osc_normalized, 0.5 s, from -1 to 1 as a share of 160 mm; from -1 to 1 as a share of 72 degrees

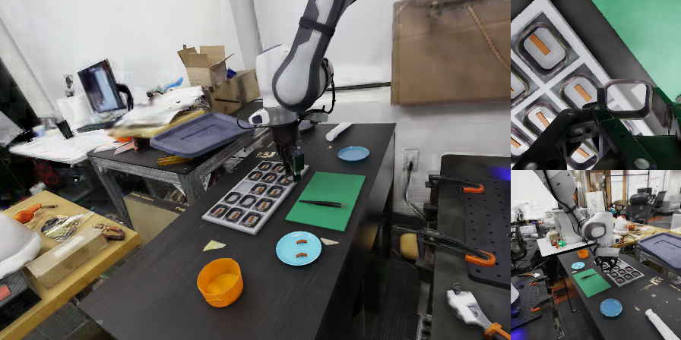R 549 -66 49, -2 2 -100, -77 64 2, 48. Camera 225 530 450, 54 -70 -47, -84 -50 -22

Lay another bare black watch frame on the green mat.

[-0.401, -0.081, -0.131, 0.004, -0.002, 0.257, 0.81]
